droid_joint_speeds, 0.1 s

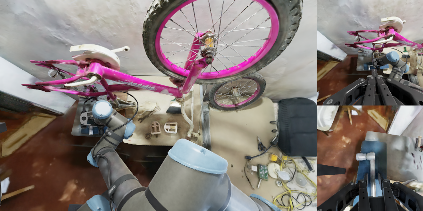R joints -31 -143 -83 -27 105 -39, 462 333 86, -7 41 -91, 99 17 0, 31. L joints -46 -54 -110 -85 72 39, 376 364 581, 48 0 -87, 1 -100 0, 0. Camera 348 -30 923, 28 3 -96, 4 -100 -2

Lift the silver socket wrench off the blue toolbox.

[0.00, -0.02, 0.00, 0.01, 0.00, 0.00, 0.64, 0.00, 0.00, 0.00, 0.00, 0.00, 0.00, 1.00]
